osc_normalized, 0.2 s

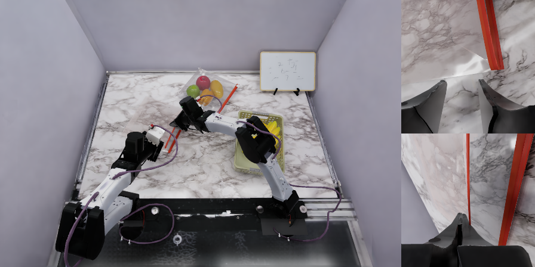R 398 159 46, 48 57 -67, -32 -60 -73, 0. L 266 232 63, 75 -33 -57, -50 -85 -16, 41. Camera -163 41 951, 49 -1 -87, -1 -100 1

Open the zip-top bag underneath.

[0.012, 0.022, 0.050, 0.037, -0.018, -0.007, 1.00, -0.065, -0.022, -0.102, 0.039, 0.067, -0.044, 0.10]
